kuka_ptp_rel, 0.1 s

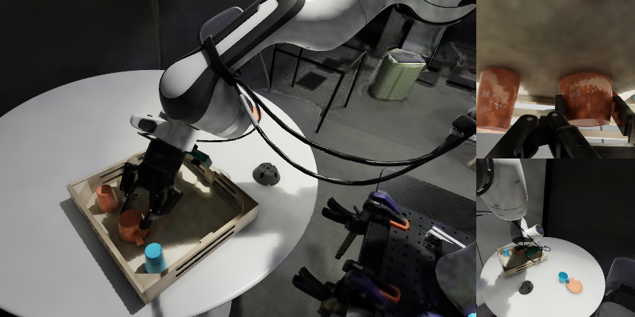R joints -32 56 45 -106 17 152 -104, 631 215 35, 3 68 -73, -100 6 1, 49. Camera 323 442 542, 30 -67 -68, -87 -48 10

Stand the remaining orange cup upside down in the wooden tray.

PTP_REL {A1 0.06, A2 -0.11, A3 -0.04, A4 -0.12, A5 -0.01, A6 0.20, A7 0.05}
GRIP(9.6)
